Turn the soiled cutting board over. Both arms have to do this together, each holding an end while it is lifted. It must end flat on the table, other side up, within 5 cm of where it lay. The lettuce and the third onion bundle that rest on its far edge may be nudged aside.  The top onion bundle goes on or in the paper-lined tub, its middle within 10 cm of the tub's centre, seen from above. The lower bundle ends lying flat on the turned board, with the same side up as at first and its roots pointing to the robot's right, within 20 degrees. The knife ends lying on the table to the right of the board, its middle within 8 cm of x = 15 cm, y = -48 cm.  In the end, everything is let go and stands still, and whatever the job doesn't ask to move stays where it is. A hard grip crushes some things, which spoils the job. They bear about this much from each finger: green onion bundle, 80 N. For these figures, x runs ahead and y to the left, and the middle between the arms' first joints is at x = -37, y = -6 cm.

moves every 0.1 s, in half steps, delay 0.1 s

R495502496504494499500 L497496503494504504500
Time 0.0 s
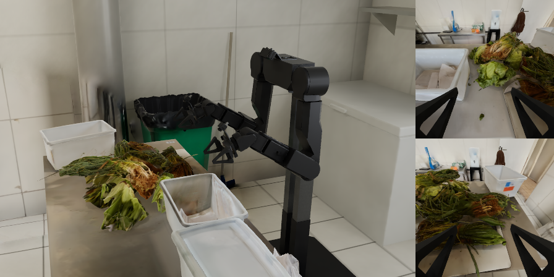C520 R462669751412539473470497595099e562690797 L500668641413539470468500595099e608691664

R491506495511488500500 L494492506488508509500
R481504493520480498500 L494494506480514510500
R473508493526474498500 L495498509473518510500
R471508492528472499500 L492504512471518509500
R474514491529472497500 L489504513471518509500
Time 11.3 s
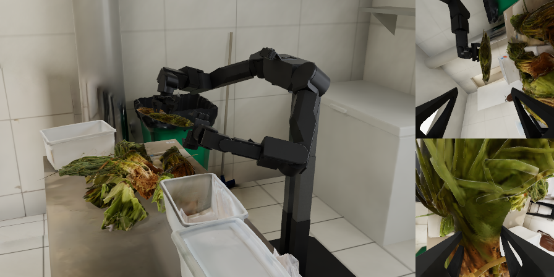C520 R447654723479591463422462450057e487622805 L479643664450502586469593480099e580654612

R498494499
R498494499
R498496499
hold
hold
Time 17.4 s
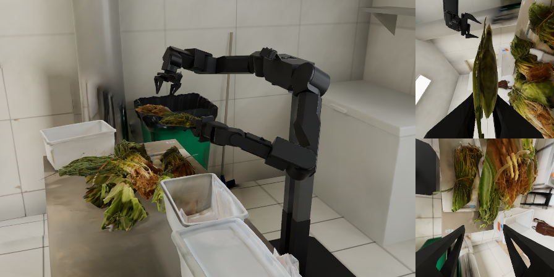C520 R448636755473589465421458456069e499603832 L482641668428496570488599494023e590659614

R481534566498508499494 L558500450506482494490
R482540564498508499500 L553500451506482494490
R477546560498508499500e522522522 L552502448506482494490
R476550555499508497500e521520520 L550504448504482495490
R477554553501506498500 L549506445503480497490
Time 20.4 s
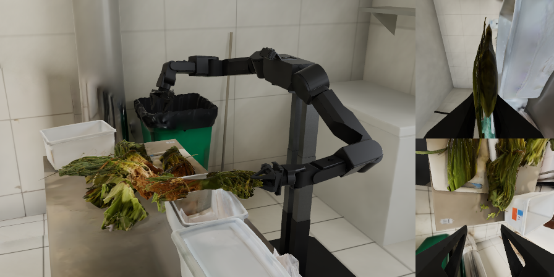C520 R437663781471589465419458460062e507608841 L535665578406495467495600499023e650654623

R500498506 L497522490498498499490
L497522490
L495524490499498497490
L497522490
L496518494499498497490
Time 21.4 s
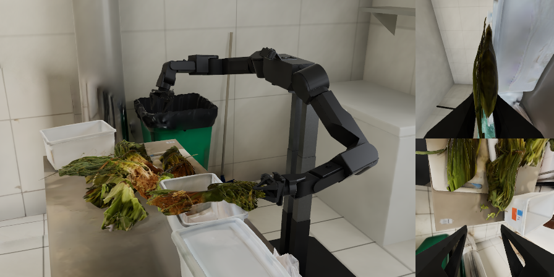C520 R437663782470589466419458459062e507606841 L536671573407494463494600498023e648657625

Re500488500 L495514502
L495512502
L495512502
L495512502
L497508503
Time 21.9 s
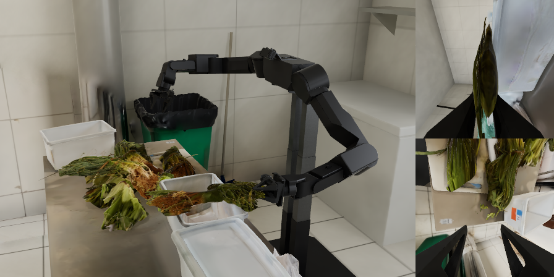C520 R437662782470589466419458460062e507605841 L536671573407494463494600498023e647658625

L499506502
hold
hold
hold
hold
hold
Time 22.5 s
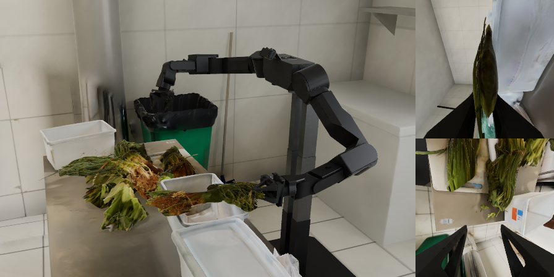C520 R437663782470589466419458459062e507605841 L536671573407494463495600497023e647658625

L500502500500500500540
L500502500500500500540
L500504500503500499540
L502508501503500497526
L502506501501500498512
L501504503
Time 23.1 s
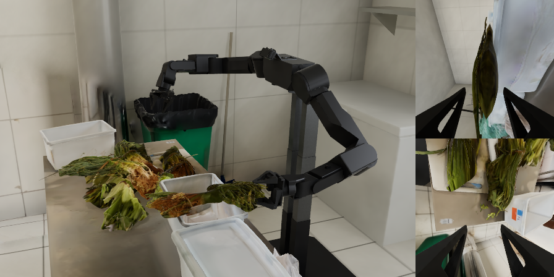C520 R437663782470589466419458459062e507605841 L535670573407493463494600497073e647658625

L502506501
L501506503
L502504501
L514502507
L528504512
L554508521
L567502527
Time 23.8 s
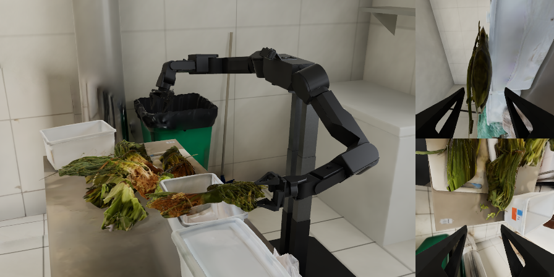C520 R437662782470589466419458459062e507605841 L540673575407495464496600497074e651656627

L569498533
L568498534
L544494549506500496500
L520492564508502490500
L488480578506508489505
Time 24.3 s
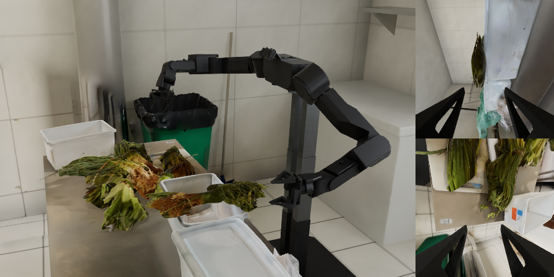C520 R437662782470589466419458460062e507605841 L552675583407500463500600499074e662652632

L470476574506506489505
L461476575506508487505
L459476581505512487500
L460480584505512487504
L463484582507510486500
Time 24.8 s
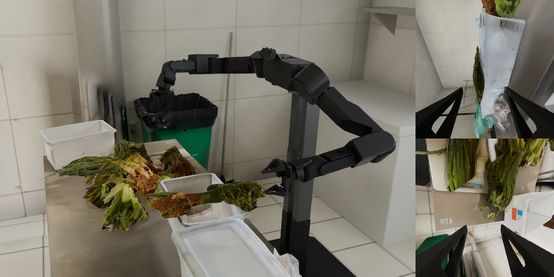C520 R437662782470589466419458459062e507605841 L546673599408516465515599506081e663648630

L459480581508510488505
L457474582508510490500
L452470578507510492505
L453470579505512491500
L454472577506510489500
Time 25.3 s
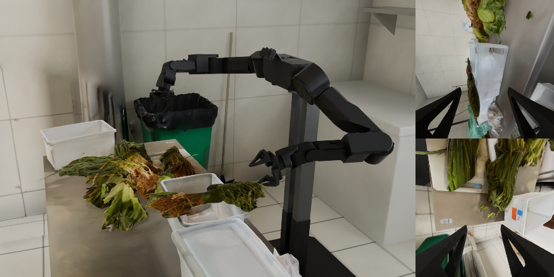C520 R437662782470589466419458459062e507605841 L538674616411534469531594513088e657648624

L454472577508510490500
L452470577505510491500
L455476575505508491500
L455476575507510492506
L455480575509508493506
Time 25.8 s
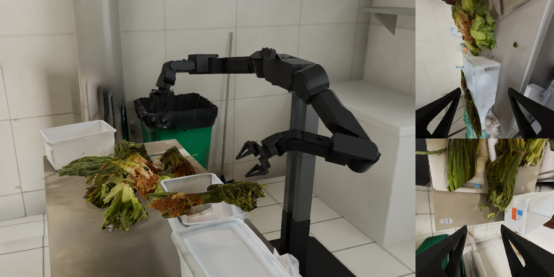C520 R437662782470589466419458459062e507605841 L530673630416548474545588518089e643654619

L453482575507508492505
L452484577509508493500
L452484572509506493500
L454488571510506491500
L452492566508506490500
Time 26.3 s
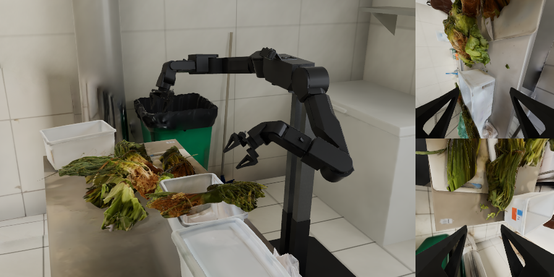C520 R437662782470589466419458459062e507605841 L521672648422560481556580522094e621666620

L451500561508504488500
L451504561509504486500
L451506561509504486500
L450506559509504486500
L451508561509504486500e409494511
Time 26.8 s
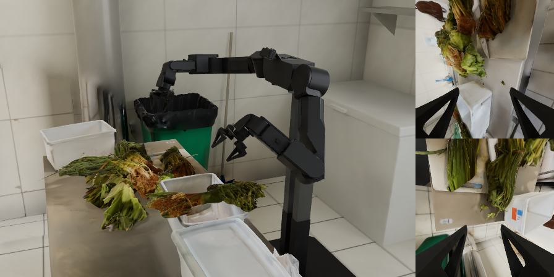C520 R437662782470589466419458459062e507605841 L511673663430570488566571525094e598673627

L450508559507504486505e411484505
L452510558505506485505
L450510559507504486500
L452512566510504484500e405442480
L449510548501504485500e405432475
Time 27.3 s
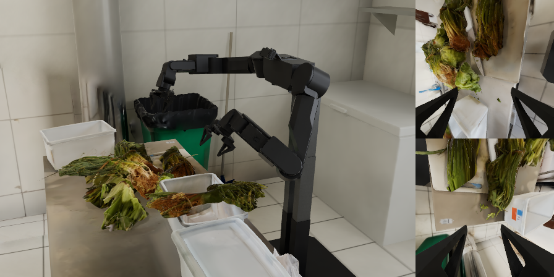C520 R437662782470589466419458459062e507605841 L500675680439579497575559529098e577670630

L452514540499504485500
L456518548503504484500
L454514565508504484500e422466528
L450508559506502483500e418454522
L446506547503502486500
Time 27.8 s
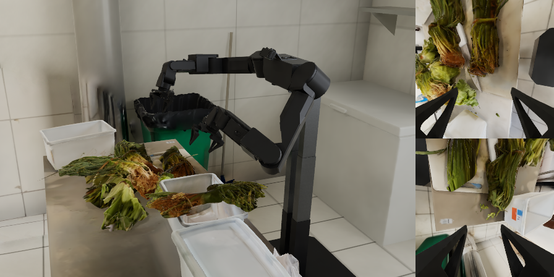C520 R437662782470589466419458460062e507605841 L490678693450587503583547528098e558660632

L449512556505502485500
L455516563506502483500e430458537
L449510556505502485500e428442530
L445506542500502487500
L467506527501498490500
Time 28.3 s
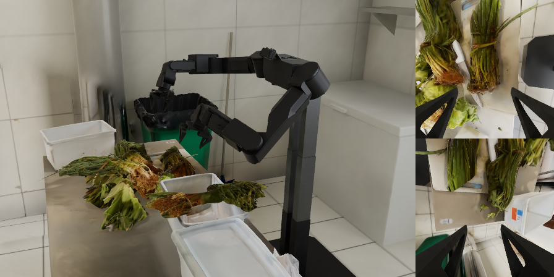C520 R437662782470589466419458460062e507605841 L477680708462592509590534528098e541650640

L476510532503500491500e461460520
L472508531503502491500e459446515
L460502518496500492500
L476500519
L485504518502500494500
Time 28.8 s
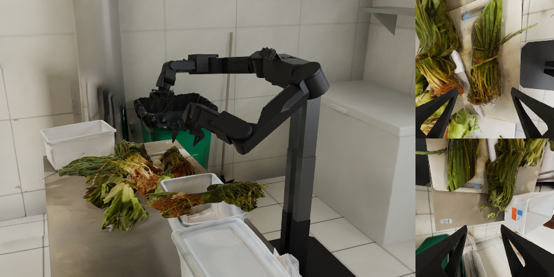C520 R437662782470589466419458460062e507605841 L472682716469594512592527528098e532642646

L485504514e476460509
L480500516501500496500e471452509
L480492508
L485498512501498496500
L489504513
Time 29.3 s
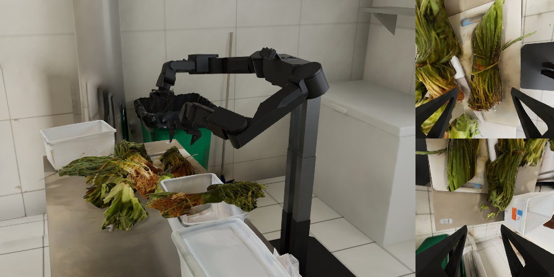C520 R437662782470589466419458460062e507605841 L469683719472595514593524527098e528637649

L487500514501500496500e481468512
L487498512501500496500e479460512
L483492500
L491494501
hold
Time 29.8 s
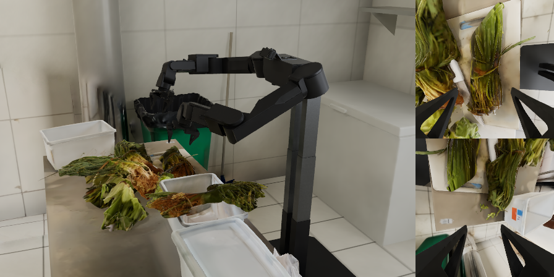C520 R437662782470589466419458460062e507605841 L467684722474596515594521527098e525633651

hold
hold
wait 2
L496498499
L496498499
hold
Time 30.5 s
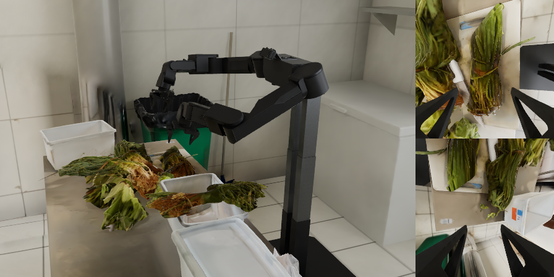C520 R437662782470589466419458460062e507605841 L467684722475596515594521528098e525632651

hold
hold
L497514503
L494528504
L491554507
L489574507
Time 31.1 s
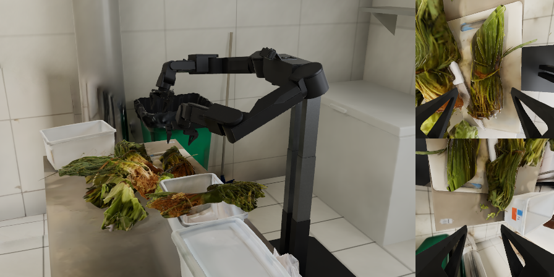C520 R437662782470589466419458460062e507605841 L464686723473595516593522528098e524633654

L495584509
L501580504496498494500
L499566502496498494500
L502542501
L504538499
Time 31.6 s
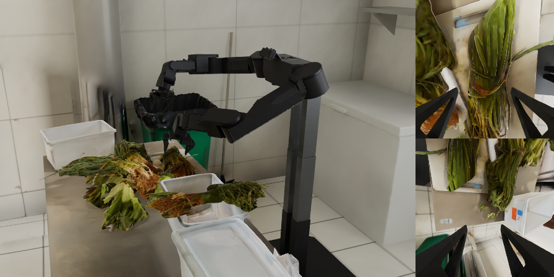C520 R437662782470589466419458460062e507605841 L462698725474595514593521528098e523635660

L504540501
L506544502
L509538505
L508534503
L508534501
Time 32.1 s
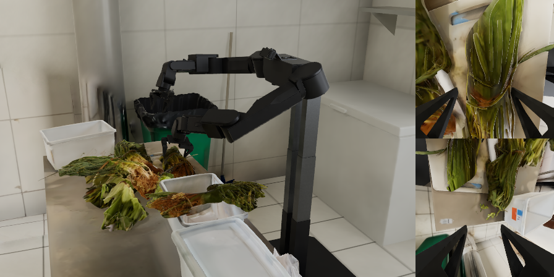C520 R437662782470589466419458460062e507605841 L460703726474595514593522528098e523636663

L508534501
L509534503
L509528503
L512522502
L513520500
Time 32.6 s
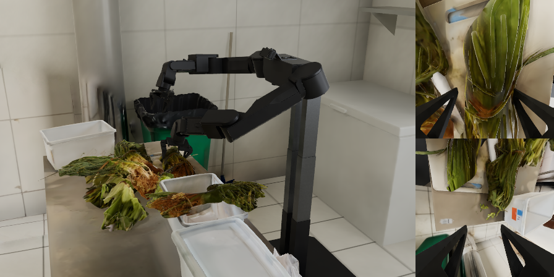C520 R437662782470589466419458460062e507605841 L459706726474595514593521529098e522636665

L513520500
L513520500
L513518500
L511514500
L503506497
hold
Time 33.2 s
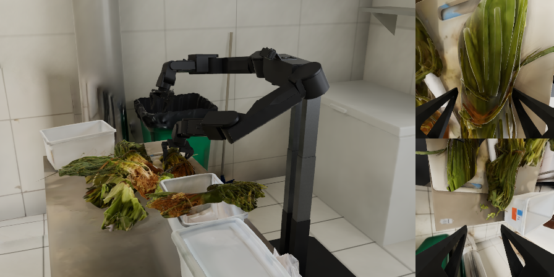C520 R437662782470589466419458460062e507605841 L461708726475596514594520528098e523638665

hold
L501502498500500500460
L501502498500500500460
L502500501500500500460
L502500501500500500460
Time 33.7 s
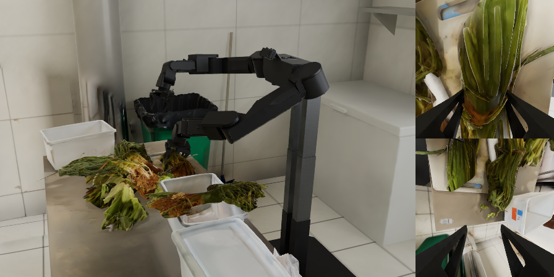C520 R437662782470589466419458460062e507605841 L461708726475596514594521528064e523638665

L501500503502500501460
L502500501500500500460
L502500501500500500460
L501478496
L502458494
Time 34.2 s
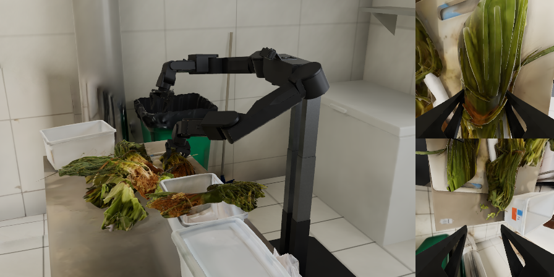C520 R437662782470589466419458460062e507605841 L461708726475596514594521528064e523638665

L501430492
L496410494
L487388502506504508490
L480378495505508510490
L482380485505510510490
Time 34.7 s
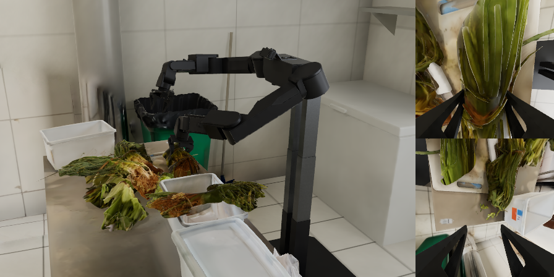C520 R437662782470589466419458460062e507605841 L465699723479597512595517527064e524636658

L486390474503510510490
L490400461501512509490
L492404455501516509490
L490420467503512510490
L490428461501514509490
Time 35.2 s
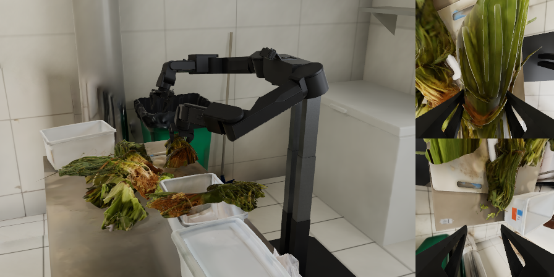C520 R437662782470589466419458460062e507605841 L467683712480597514597518517064e525627646

L499430455502520507490e508440454
L497424442499520510490e510432446
L496424427494520511490
Re500488500 L502432435497522508490
Re500488500 L503436442500522506490
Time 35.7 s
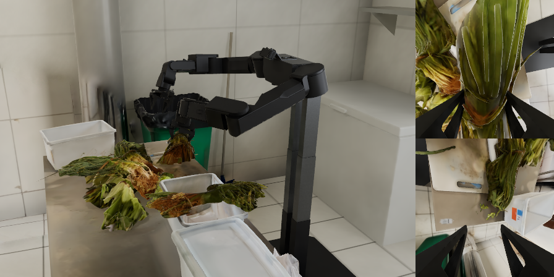C520 R437662781470589466419458460062e507605841 L470675699482597516598518500063e528619637

R502500505 L500434439497522508490
R501502504 L498432434497522508490
L496434431497520509490
L491436429497518509490
L490436426499520508490
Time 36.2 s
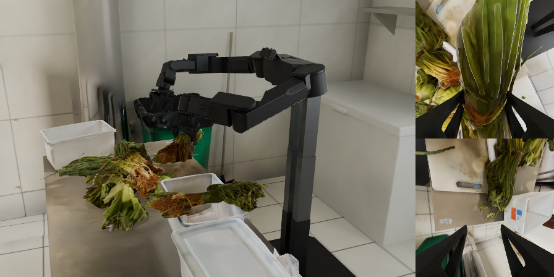C520 R436662782470589466419457460062e507604841 L476669682488598517595516475063e534612627

L485436427500518511490
L483438426501516509490
L489448428502516507490e523436470
L493448430500518506490
L495432424494524513490
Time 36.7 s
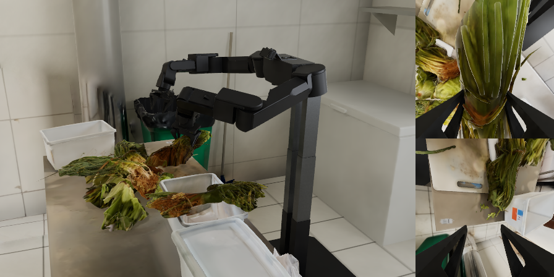C520 R437663782470589467419458459062e507604841 L476665662491598518590515458063e539605621

R499502485 L501442443499528508490
R499508472501498498500 L505458436492532506490e523374495
R499518447501492496500 L503462425490526505490e524394498
R500526420501490496500 L503464412490524505490
R502530403502488494500 L497464416493522508490
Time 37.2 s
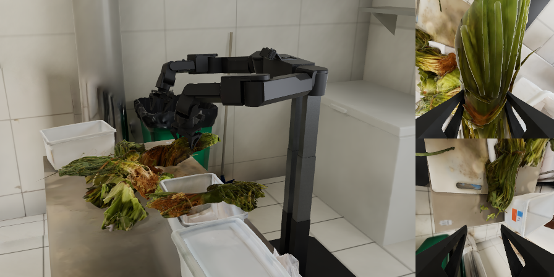C520 R436664776471590467419459458062e504605838 L478660646495598520576517437063e544585618

R502532410502488494500 L496466420494522506490
R499532419503490492500 L492464419494522506490
R500534420503490492500 L486462413493520508490
R502534416502490494500 L485460408495518509490
R502532416502490494500 L485462408495516509490
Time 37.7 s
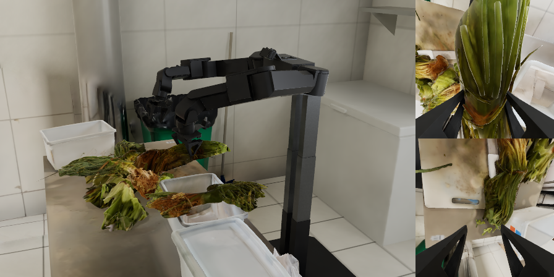C520 R436670758477592467421463451062e495608825 L480661630501598519558515420063e548580616

R502530416503490492500 L485462408492516510490
R501532418503492492500 L485460408492518510490e521502482
R501532418502492494500 L485460408495518509490e519508481
R500530420504492495500 L483470416501516509490
R500532420504490495495 L487488417497516508490
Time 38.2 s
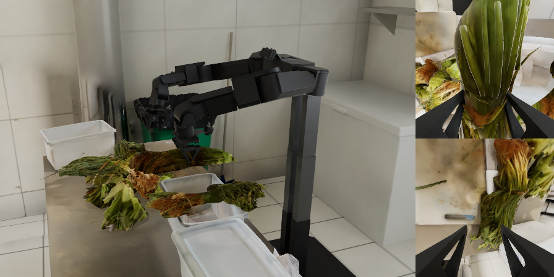C520 R436676743483593467422467447062e489611812 L480658612503599515540512409063e551581613

R502530416504490495495 L488498420497516508490
R502524422503492497500 L493516436496508505490
R500520432503492497500 L490522456496498505490
R499518447503494497500 L489522477498500506490
R499510466 L485502488
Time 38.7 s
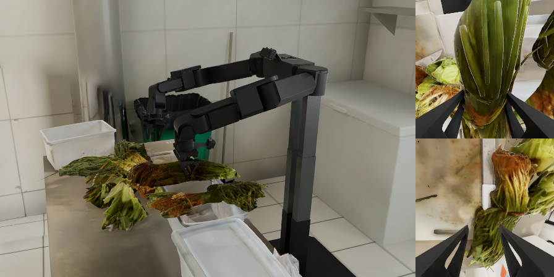C520 R436682727489594469425471441057e484613797 L481667599504599514529512405063e549588612

R500508468 L485496495
R502508469501496498500 L481494500498502506490
R505510461 L483500500
R505506461 L483500500
R502506469 L483498500
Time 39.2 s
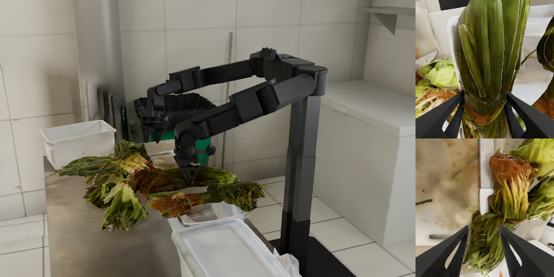C520 R436684723490595469425473440057e483613791 L481671598504599514529512405062e549591612

R501506473503496499500e494490468 L485498501
R504508470e495490466 L485498501e498510499
R503506467 L485502501e498512499
R507504473 L486500504
R507504481 L490500503
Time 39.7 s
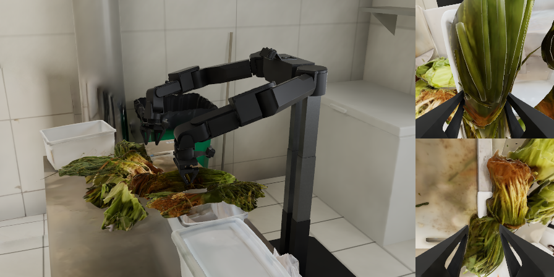C520 R435685720491595470426474439057e482612786 L480672598503599513528511405062e548593612

R505502485 L490498505
R506502483 L490500505
R505502485 L490500505
R506502483 L490500505
R505502485 L492498506
R503502491 L492498506
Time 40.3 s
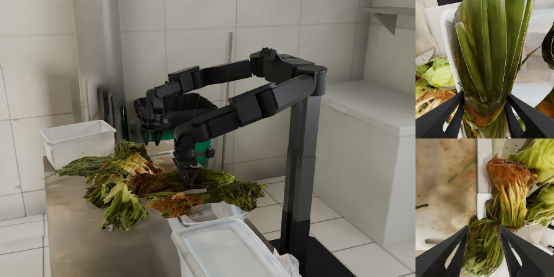C520 R436685718491595470426474438057e482612785 L480672598503599513528512405062e548594612

L494498506
L494498504
L496498505
L497500503
L499498504
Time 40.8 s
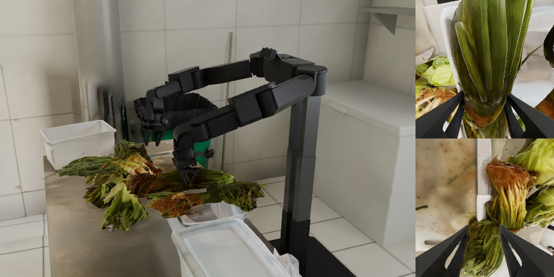C520 R436685717491595470426474438057e482612784 L479672598502599513528512405062e548594612

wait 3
R503512497501500498500 L499498502500500500524
R505522493503500497500 L499498502500500500524
R505538487506500496500 L500492500500500500520
R510552484507502492500 L501486496
R511564487507504492500 L502472494
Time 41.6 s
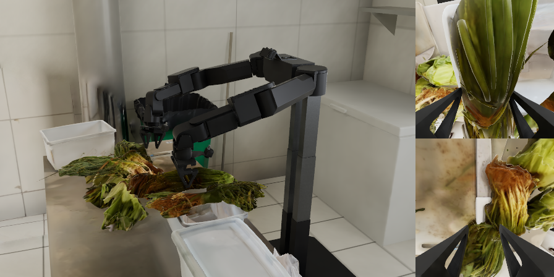C520 R436689715493596471426476437057e482613780 L479672598502599513528512405083e548593613

R505566491506504496500 L502460494
R502560494 L500438494
R501550496 L499428491
R501542498 L500432489
R499526502 L504456489
